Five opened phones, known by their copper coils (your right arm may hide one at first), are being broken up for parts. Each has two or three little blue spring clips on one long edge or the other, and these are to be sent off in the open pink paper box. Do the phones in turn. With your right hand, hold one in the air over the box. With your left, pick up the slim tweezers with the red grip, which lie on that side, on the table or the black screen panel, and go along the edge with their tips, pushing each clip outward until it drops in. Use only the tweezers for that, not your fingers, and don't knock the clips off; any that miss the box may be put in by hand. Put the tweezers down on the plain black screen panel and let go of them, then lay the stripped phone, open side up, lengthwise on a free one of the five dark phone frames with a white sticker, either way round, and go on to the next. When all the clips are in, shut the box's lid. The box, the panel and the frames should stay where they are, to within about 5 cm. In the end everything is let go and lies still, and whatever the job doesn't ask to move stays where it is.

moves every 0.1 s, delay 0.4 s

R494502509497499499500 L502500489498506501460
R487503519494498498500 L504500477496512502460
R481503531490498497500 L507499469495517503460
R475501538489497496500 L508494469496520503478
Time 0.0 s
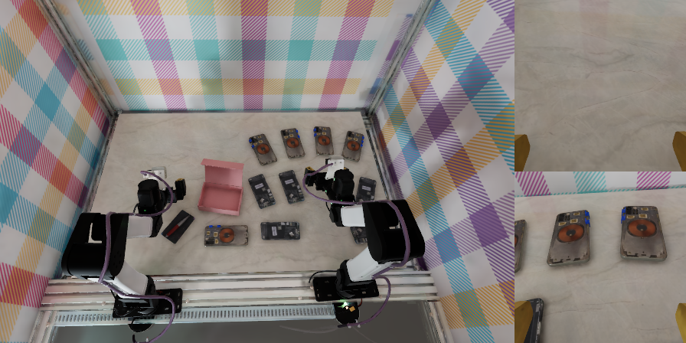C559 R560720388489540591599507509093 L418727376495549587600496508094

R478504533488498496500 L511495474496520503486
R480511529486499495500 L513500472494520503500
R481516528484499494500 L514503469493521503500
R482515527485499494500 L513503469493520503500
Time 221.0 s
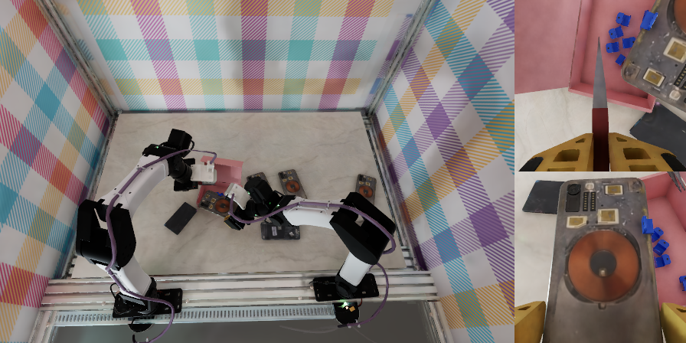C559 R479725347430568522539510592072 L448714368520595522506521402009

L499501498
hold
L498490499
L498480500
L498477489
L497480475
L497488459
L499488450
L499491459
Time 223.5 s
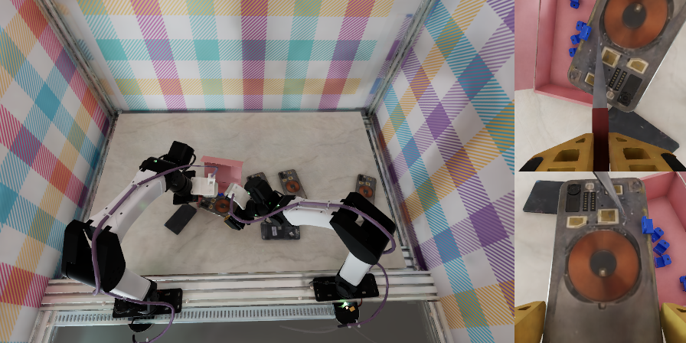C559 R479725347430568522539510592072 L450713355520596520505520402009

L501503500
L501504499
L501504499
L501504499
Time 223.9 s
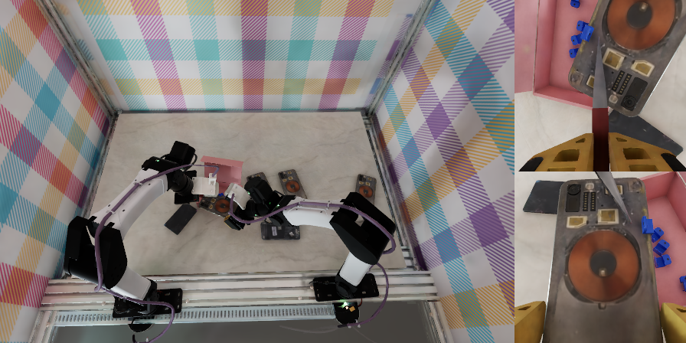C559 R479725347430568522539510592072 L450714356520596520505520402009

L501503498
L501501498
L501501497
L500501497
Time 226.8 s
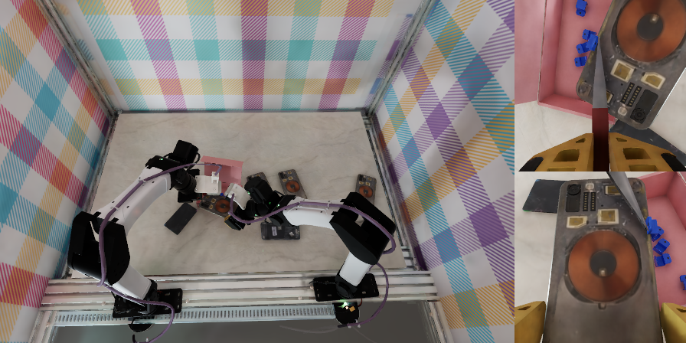C559 R479725347430568522539510592072 L453715358521596521505520402009

R502503499 L503501513
R503504498 L502501511
R503504498 L501500510
R503504498 L501500510
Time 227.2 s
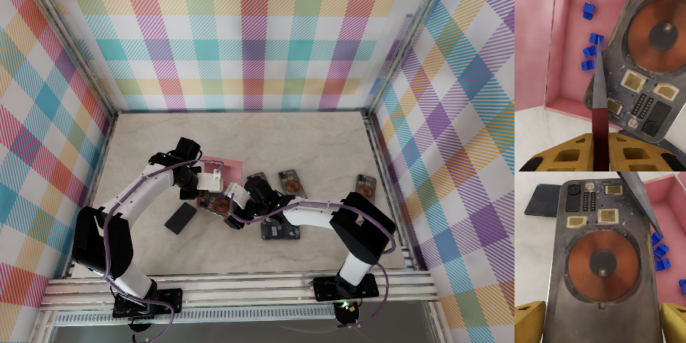C559 R478724347429567522538510592072 L454715361521596520505520402009

R503504499 L501500510
R503504499 L501501510
R503504498 L500501507
R503504498 L499501504
R503503499 L499500503
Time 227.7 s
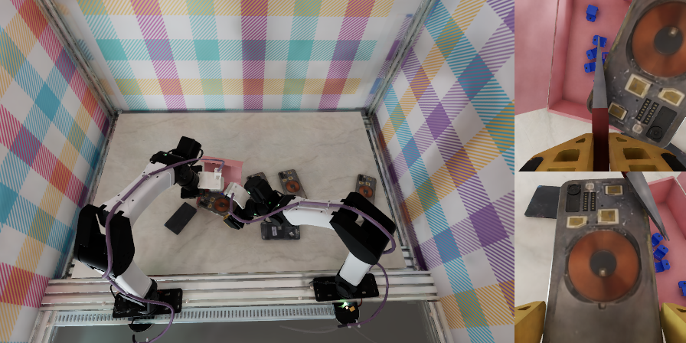C559 R478724347429566523538510592072 L455715362521596520505520402009

R503503499 L499499502
R503504498
R502503498
R502503499
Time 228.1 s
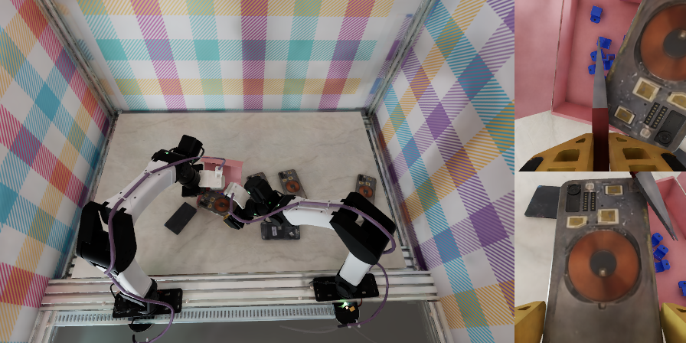C559 R478724347429566523538510592072 L455716363521596520505520402009

R502502500
R502502500
hold
hold
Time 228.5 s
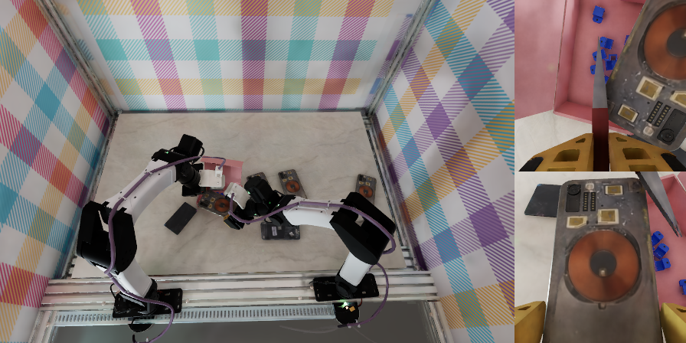C559 R478724347429567522538510592072 L455715363521596521505520402009

hold
L500495500
L500489500
L499481500501497498492
L498477497501495497492
L496478494500489493492
L495476492501484489492
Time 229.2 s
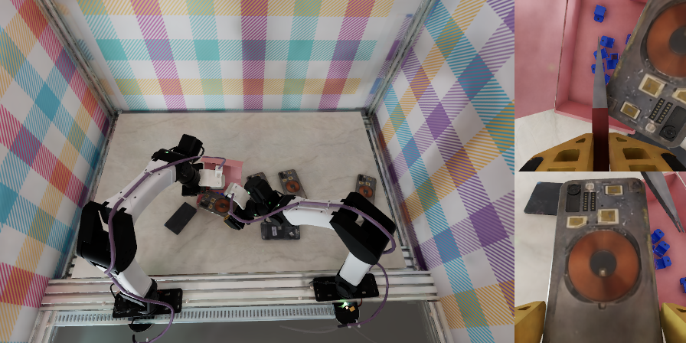C559 R478724347429567522539510592072 L455714364521595522506521402009

L494473490503480485492
L492474487504478483492
L490481484503477482492
L491485487504478481492
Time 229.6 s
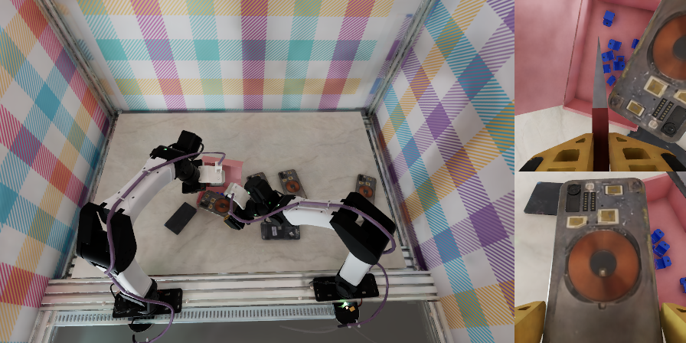C559 R478724347429567522538510592072 L455711365521595523512521403009

L490488489505478480492
L490489489507478480492
L488491489508478479492
L487492489508478479492
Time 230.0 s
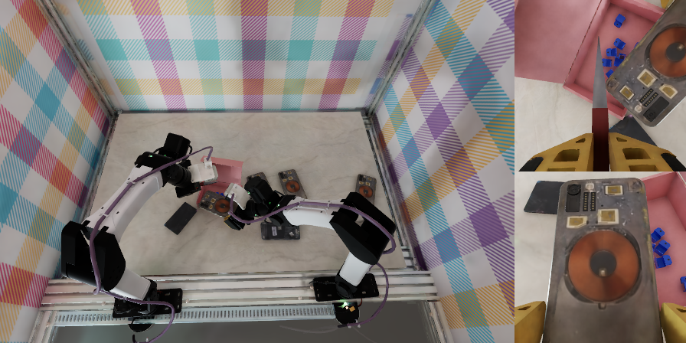C559 R479725347430568522539510592072 L451706360525592530535520408009

L485497490509478480492
L484501490509479480492
L482508488509480481492
L480511488510481481492
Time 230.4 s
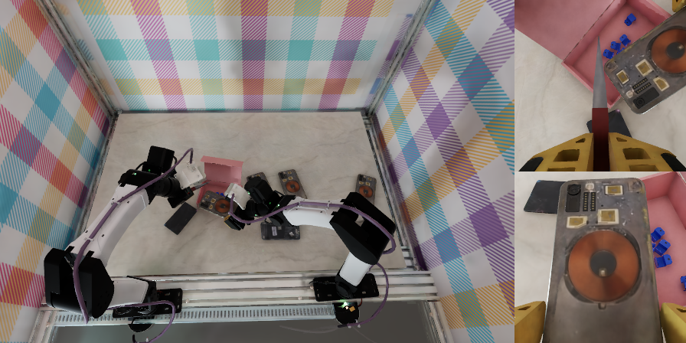C559 R479725347430568522539510592072 L444706355530587538559515420009

L487508492510487485492
L491511494510491487492
L494516495510494489492
L492525491509494490492
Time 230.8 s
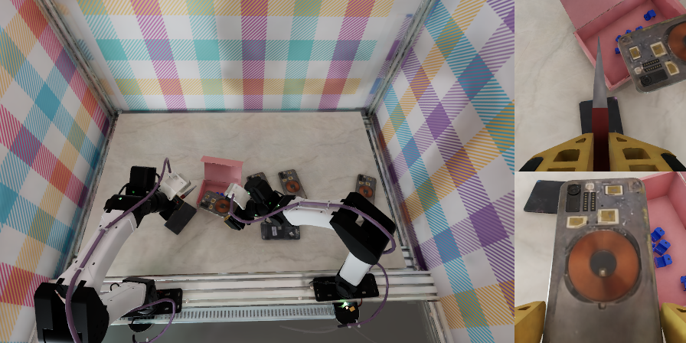C559 R479725347430568522539510592072 L435711347530581550580506441009

L496516495509496492492
L500513501510499494492
L503511508511501496492
L503516507510501496492
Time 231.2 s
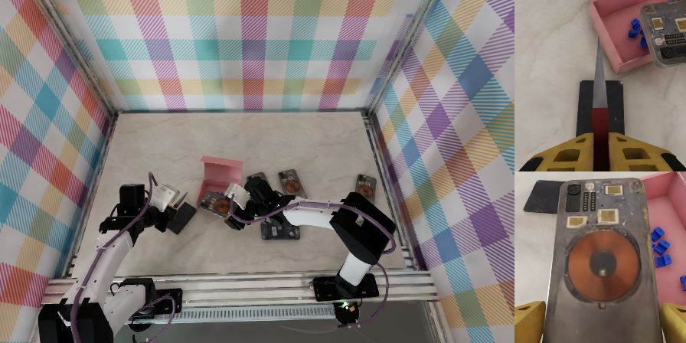C559 R479725347430568522539510592072 L430721342531578554587499452009

L503517506509501497492
L503512507509502497492
L503507508509502497492
L503503509509502497492
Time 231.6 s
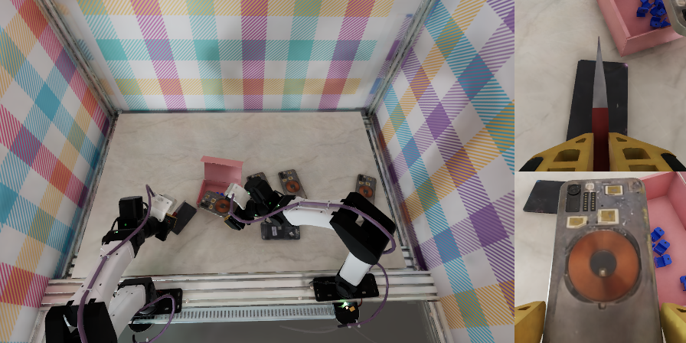C559 R479725347430568522539510592072 L429727340531577556589498454009

L503503507508502498492
L503502505508502498492
L503503504507502498492
L504504504507502498492
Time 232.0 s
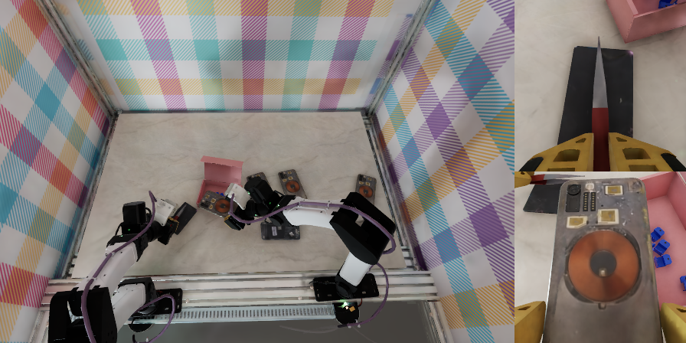C559 R479725347430568522539510592072 L429734340531576557589497455009

L503504504506502498492
L503501503506502498492
L504497504506502498492
L504495503506502498492
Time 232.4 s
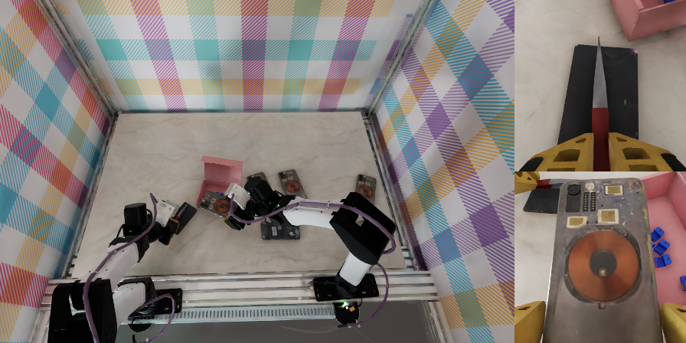C559 R479725347430568522539510592072 L429736340531575558589498454009

L504496502506502498492
L503497501505502498492
L504497501505502498492
L503497501504502498492
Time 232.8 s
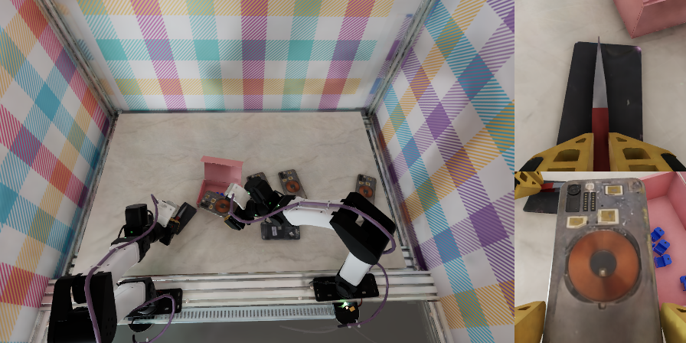C559 R479725347430568522539510592072 L429738341531575559589499454009

L502495502504502498492
L501495502503501499492
L501497501
hold
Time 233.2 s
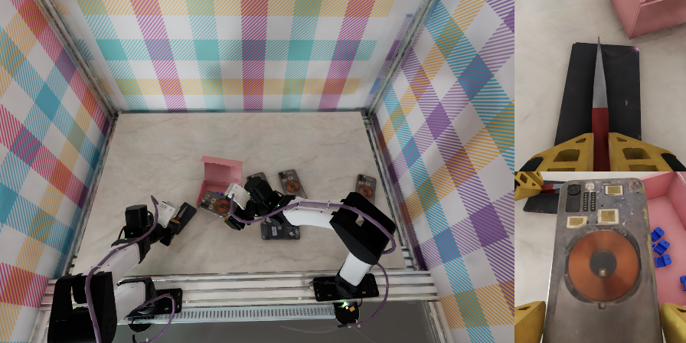C559 R479725347430568522539510592072 L429738340533573560589498454009

hold
hold
hold
L500504500
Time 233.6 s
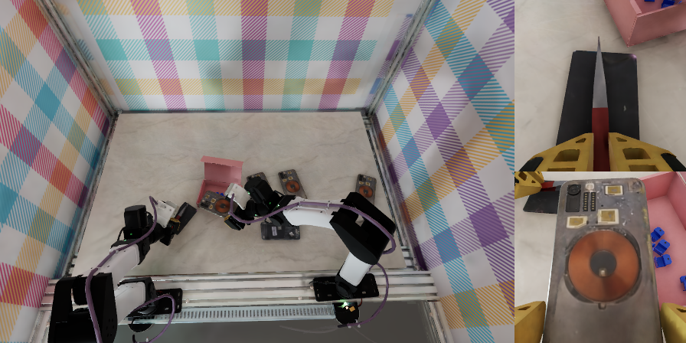C559 R479725347430568522539510592072 L430737341534571562588499453009

L500509500
L499511500
L499512500
L499509501
L500506502
R501494498 L500505501500500500524
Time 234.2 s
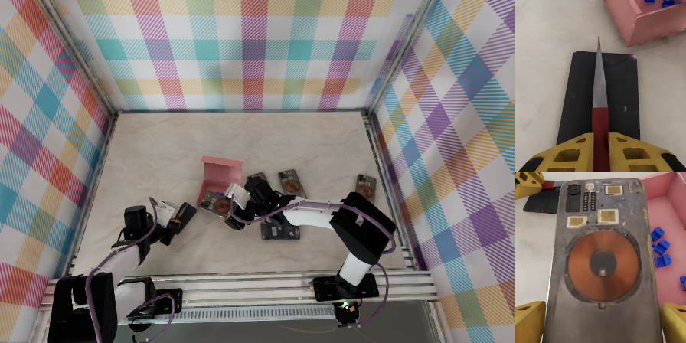C559 R479725347430568522539510592072 L430738341534571562588499453009

R503490497 L500504501500500500524
R509481494 L500504500499500500519
R516476491499499499490 L500504499
R529484487499495497490 L500504499
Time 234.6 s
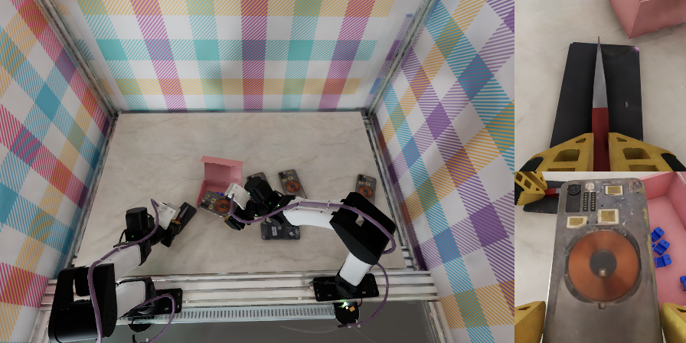C559 R479724347430568522539510592072 L430740341534571562588499453013

R539494484498492495490 L500503499
R546506483497490494490 L500502499
R548514481495488493490 L500496500
R545515478495485494490 L500491500
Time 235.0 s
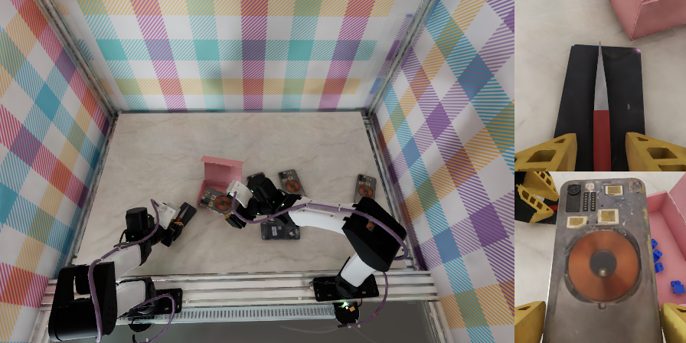C559 R480716346427564524538508592072 L430740341534571562588499453031

R544514476495483495490 L500487500
R529511478495485497490 L500487500
R529513476495485498490 L498484500500501500500
R531516475495484498490 L498483497
